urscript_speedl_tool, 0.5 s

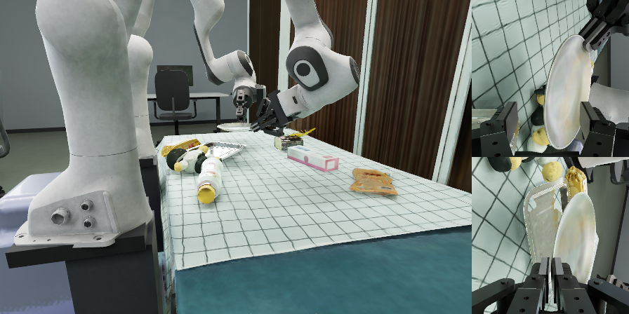R 63 148 898, -67 49 56, -38 -87 32, 4. L 14 144 1027, -10 49 -87, -5 -87 -48, 52. Camera 280, 0 26 96, 100 1 0

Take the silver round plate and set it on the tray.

speedl(in_tool([0.000, 0.000, 0.000, 0.00, 0.00, 0.00]), a=5) # right
rq_move(255) # right
speedl(in_tool([0.000, -0.005, 0.017, 0.00, 0.00, 0.01]), a=5) # left
rq_move(255) # left
